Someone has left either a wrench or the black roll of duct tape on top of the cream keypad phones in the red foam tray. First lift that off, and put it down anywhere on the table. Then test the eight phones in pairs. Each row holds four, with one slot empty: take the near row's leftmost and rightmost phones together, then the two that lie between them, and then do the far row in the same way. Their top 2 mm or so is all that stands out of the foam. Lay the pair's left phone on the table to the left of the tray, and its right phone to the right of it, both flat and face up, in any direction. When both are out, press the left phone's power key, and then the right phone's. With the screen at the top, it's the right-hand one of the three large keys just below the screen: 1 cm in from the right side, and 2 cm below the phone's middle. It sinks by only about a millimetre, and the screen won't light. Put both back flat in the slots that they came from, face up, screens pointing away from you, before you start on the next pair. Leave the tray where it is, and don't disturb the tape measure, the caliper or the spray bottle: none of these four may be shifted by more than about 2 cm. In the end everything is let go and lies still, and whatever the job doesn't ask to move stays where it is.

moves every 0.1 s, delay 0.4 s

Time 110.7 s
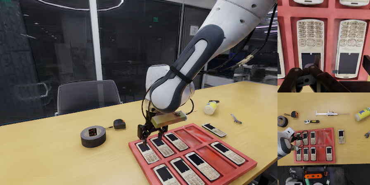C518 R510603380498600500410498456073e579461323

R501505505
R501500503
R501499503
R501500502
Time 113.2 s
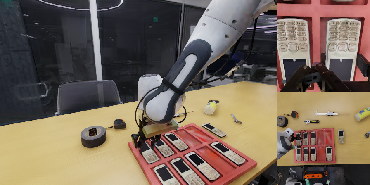C518 R505611380500600500410500457055e574466328

R437485466
R431498463
R445517473
R462531484
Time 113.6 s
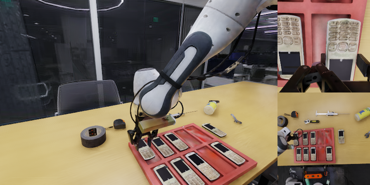C518 R499605378500600500410500457055e574465326

R481535497
R493532506
R496523510
R496516509
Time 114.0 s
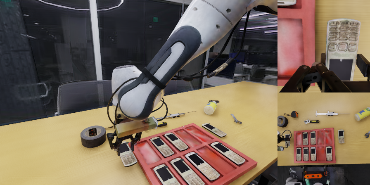C518 R481603366499600499410499457055e567467323

R495508506
R495503505
R496500504503500501490
R497500504
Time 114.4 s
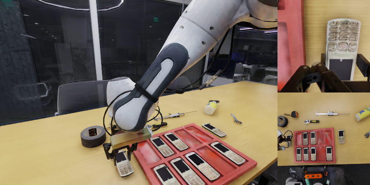C518 R479613365501600497409499458055e562473327

R497500504
R497500504
R498500503
hold
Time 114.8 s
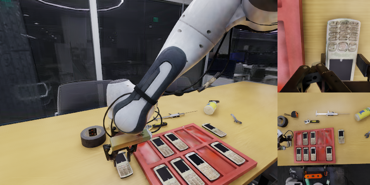C518 R478614366501600497409499458055e561474328

hold
hold
hold
hold
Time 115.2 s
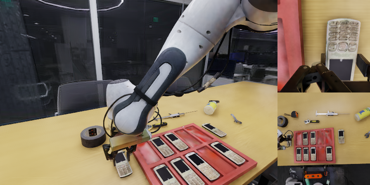C518 R478614366500600499409500458055e561475327

R501499500500500500514
R501499500500500500512
R501494500500500500512
R501489499500500500506
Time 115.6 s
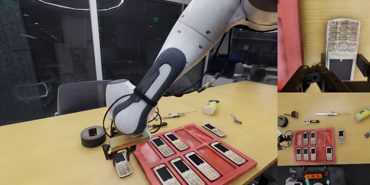C518 R477614366500600500409500458055e560475327

R507485497
R513482494
R520485490499500499460
R526489487499499499460
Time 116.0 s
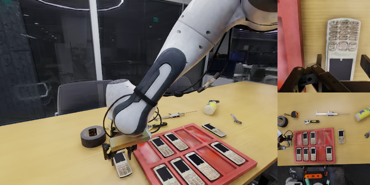C518 R477614367500600500409500458067e560474327

R526494487499500499460
R522498488499500499460
R517499491499500500460
R512498493499500500461
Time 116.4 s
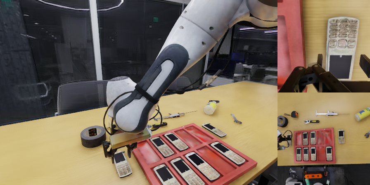C518 R478612367499600501409500458060e562473326

R510497495499500500470
R508495496499500500479
R508495496499500500488
R508495496
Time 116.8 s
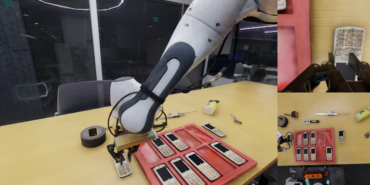C518 R482612365500600500409500458025e563471325

R507495496
R504496496
R501498496
R499499497
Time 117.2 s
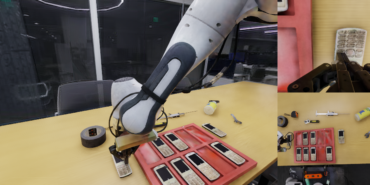C518 R483612365500600500409500458000e564470325

R499501498
R499501499
hold
hold
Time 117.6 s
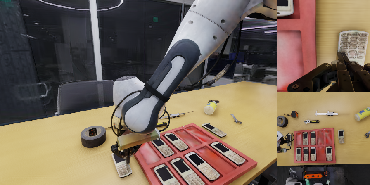C518 R485611364500600500409501458000e565469324

hold
hold
hold
hold
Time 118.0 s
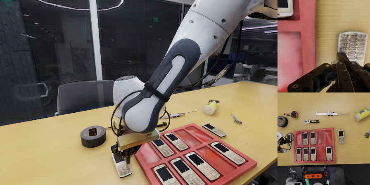C518 R485611364500600500409500458000e565469324

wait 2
R496504502
R494506503
R494508503
R494510503
R494511503
R494511503
R495511504
R495511504
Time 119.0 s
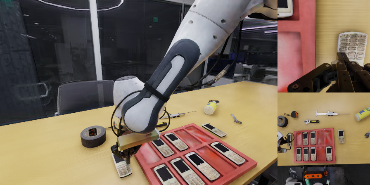C518 R485611363500600499409500458000e565469324

R495509504
R495509505
R496508505
R496508505
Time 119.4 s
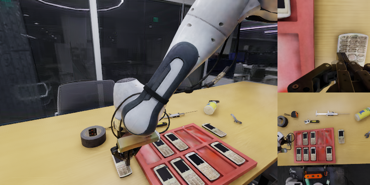C518 R485613363500600499409499458000e564470325

R496508504
R496508504
R496508504
R497508503
R499508502
R500508501
R500508501
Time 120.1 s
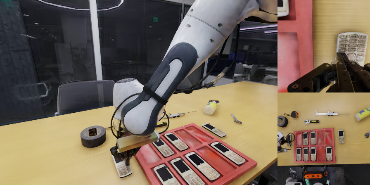C518 R484613364500600499409499458000e564470325

R500508501
R501508501
R501508501
R501508501
R501508501
R501508501
R501508501
R501499501
R501489501
R516478507
R531467513
R558466524
R581468529500499498500
R596475530
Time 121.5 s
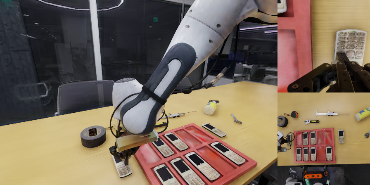C518 R483613364499600499409499458000e565470325

R601481528
R600485527
R597487525
R595487525
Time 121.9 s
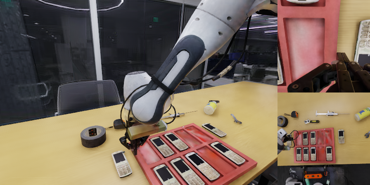C518 R495608374499600500409499458000e571466326

R593488525
R592488526
R591488526
R589489527
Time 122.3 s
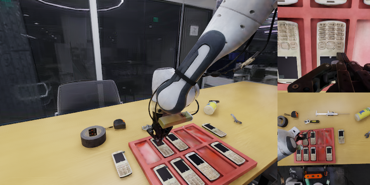C518 R524606387501600499410500457000e583461326

R588489527
R587490528
R585490528
R584490530
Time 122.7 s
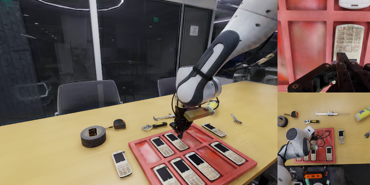C518 R552606399501600499410500457000e592459326

R582491533
R580494534
R578498534
R563508528
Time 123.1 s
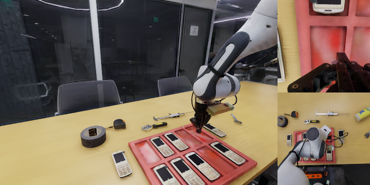C518 R580605409501600500410501457000e600459328

R548515523
R525521514
R508523507
R499515503
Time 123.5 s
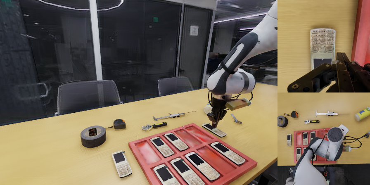C518 R606604420501600502410502457000e607460332

R497506503
R497499503
R497495502
R497495501
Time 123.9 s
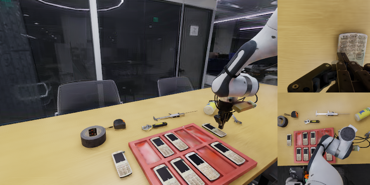C518 R616611424501600500410501457000e611465338

R497496500
R497496500
R497496500
R498496499
